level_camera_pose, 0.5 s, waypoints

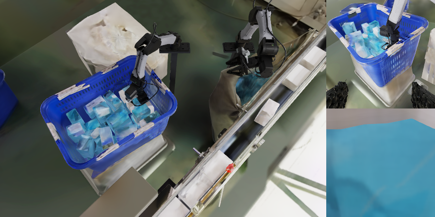R -151 1553 868, 1 100 1, -57 0 82, 81. L 349 1101 806, -94 33 -1, 5 17 98, 64. Camera 1303, 0 89 46, 100 0 0
R462888467501600501443500582081 L587775452406533499505517598064

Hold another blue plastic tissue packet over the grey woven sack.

R462888467500600500443500582026 L587775452406533499505517598084
